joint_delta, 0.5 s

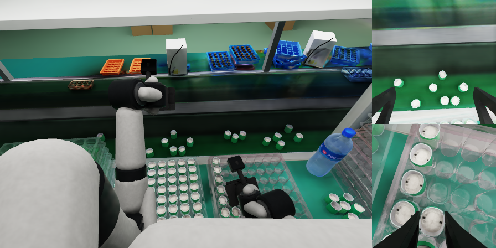R joints 39 25 -18 -143 -1 60 4, 365 -86 51, 58 18 -80, 31 -95 0, 28. L joints 3 1 0 -142 19 90 19, 546 173 296, 75 0 -66, 0 -100 0, 89. Torso joints 704. Base. Camera 66 60 673, 70 2 -71, 1 -100 -2

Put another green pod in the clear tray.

R500498502512497490496495
